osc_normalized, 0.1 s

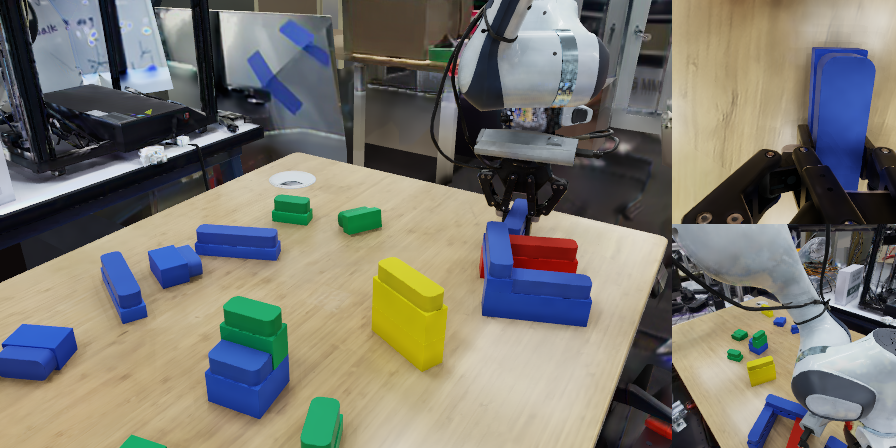R 426 -339 16, -1 0 -100, 95 32 -1, 32. Camera 44 475 432, 63 -64 -44, -72 -70 0

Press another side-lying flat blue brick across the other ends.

[-0.013, 0.017, 0.088, -0.001, -0.001, 0.004, 1.00]
